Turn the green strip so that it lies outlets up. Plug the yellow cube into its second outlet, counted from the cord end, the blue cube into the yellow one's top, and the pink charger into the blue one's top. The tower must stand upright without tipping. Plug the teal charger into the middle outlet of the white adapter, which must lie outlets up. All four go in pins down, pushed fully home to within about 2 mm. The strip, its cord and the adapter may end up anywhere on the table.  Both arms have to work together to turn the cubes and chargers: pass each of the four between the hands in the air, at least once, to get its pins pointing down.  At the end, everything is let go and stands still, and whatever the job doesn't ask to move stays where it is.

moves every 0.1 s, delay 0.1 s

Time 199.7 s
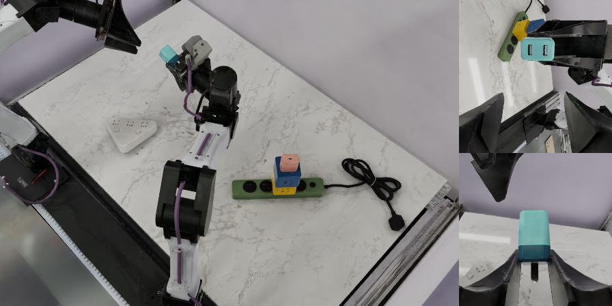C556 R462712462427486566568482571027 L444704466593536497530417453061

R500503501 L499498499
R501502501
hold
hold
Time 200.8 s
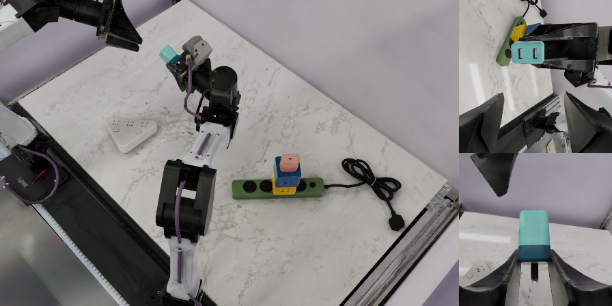C556 R462712463427486567568482571027 L446701465594533499528418450061

L530523501
L532526504499498503500
L532526506499497503500
L530525507499498503500
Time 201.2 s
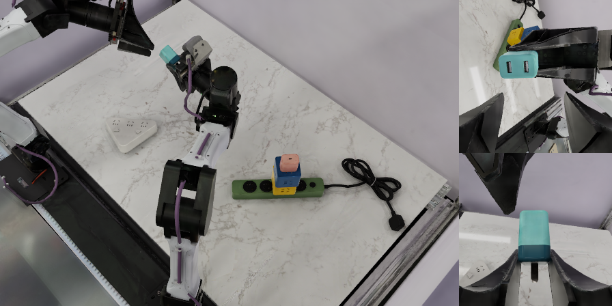C556 R462712463427486567568482571027 L454704463595532498526419448061

L527524505499498503500
L522522504499498503500
R498500499 L519521503498499503500
R494499498 L514520502498500503500
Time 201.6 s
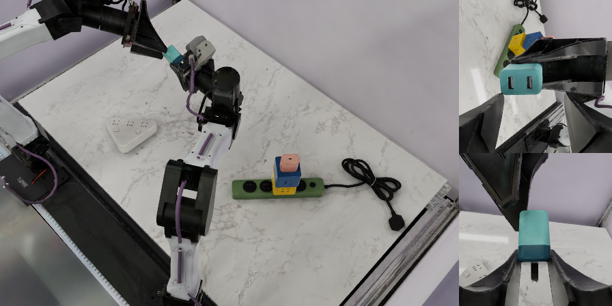C556 R465713463428486568570483569027 L460706464595532499527419448061

R492499498501497500490 L512520500497500504500
R491499497501496500490 L510520499497501504500
R491499496501496500490 L509520498497501504500
R491498496501496500490 L509519498497502504500
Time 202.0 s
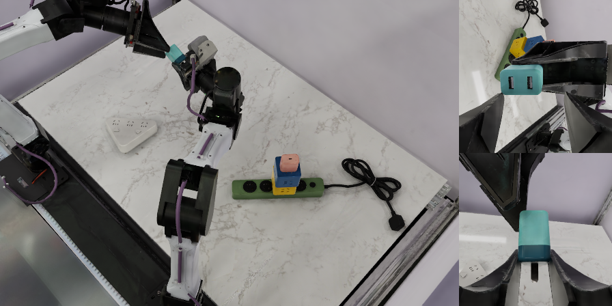C556 R466713464430486570571483568027 L461707465595532501528419448061

R491498496501496500490 L508519497497502504500
R491497496501496500490 L508519498497502504500
R490495496501496500490 L506516497498501503500
R489492495502496499490 L505512496498502502500
